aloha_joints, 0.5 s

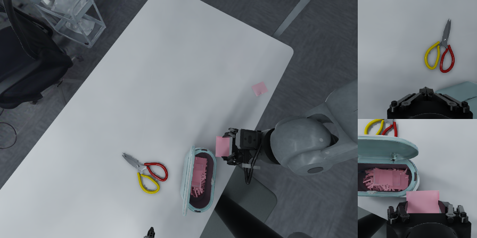R joints 73 50 -129 132 136 -22 28, 330 -172 150, 17 10 -98, 55 -84 1, 67. L joints -18 -22 61 -124 -164 15 -68, 357 163 178, 15 -23 -96, 31 -91 27, 0. Camera 436 -37 762, 12 -18 -98, -77 -63 2
[-0.307, -0.385, 1.056, -2.165, -2.854, 0.260, -1.192, 0.00, 1.270, 0.872, -2.247, 2.308, 2.375, -0.384, 0.488, 0.75]

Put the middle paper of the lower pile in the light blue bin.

[-0.307, -0.385, 1.056, -2.165, -2.854, 0.260, -1.192, 0.00, 1.126, 1.097, -2.017, 2.292, 2.638, -0.219, 0.630, 0.67]
